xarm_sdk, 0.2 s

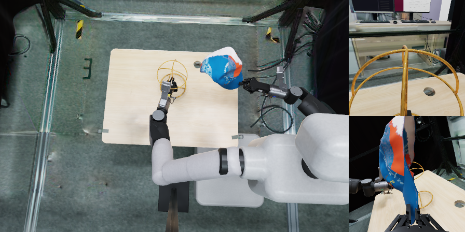R 389 81 261, 21 98 -4, 89 -21 -40, 7. L 438 424 135, 92 -21 -34, -22 -98 1, 4. Camera -6 393 1330, 20 1 -98, 4 -100 0
right.set_servo_cartesian([389.5, 81.5, 260.8, -95.2, -66.2, -7.7])
right.set_gripper_position(81)
left.set_servo_cartesian([438.3, 424.2, 134.8, 179.0, -70.3, -11.5])
left.set_gripper_position(49)

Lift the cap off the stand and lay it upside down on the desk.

right.set_servo_cartesian([393.7, 82.7, 235.7, -206.2, -86.5, 101.6])
right.set_gripper_position(0)
left.set_servo_cartesian([456.2, 469.6, 140.0, 179.1, -70.8, -2.1])
left.set_gripper_position(0)
